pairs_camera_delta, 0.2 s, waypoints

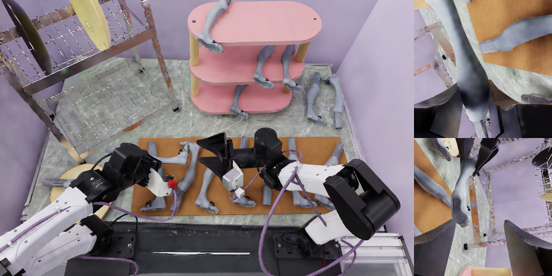R -15 43 865, -100 8 2, -7 -75 -65, 65. L -191 61 911, 36 -18 92, -28 91 29, 31. Camera 944, 3 -52 -86

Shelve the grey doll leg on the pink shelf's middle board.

R: position x=+0 y=+9 z=+12 rotation rx=-2.0 ry=+1.0 rz=-1.2 grip=+1 | L: position x=+7 y=-12 z=-10 rotation rx=+2.9 ry=+2.7 rz=-0.6 grip=-31
